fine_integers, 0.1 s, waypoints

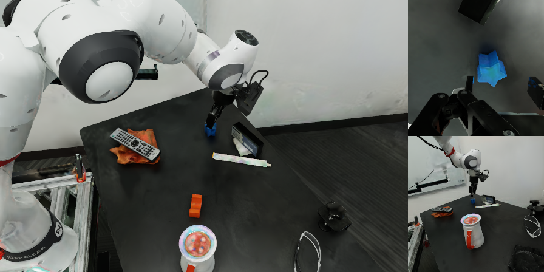R 524 339 80, -19 15 -97, -61 -80 0, 68. Camera 342 -359 784, 14 66 -74, 98 -20 0
52366,33862,8035,-28833,9746,3561,6804

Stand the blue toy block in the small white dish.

52764,34461,7152,-28786,9642,3854,6810
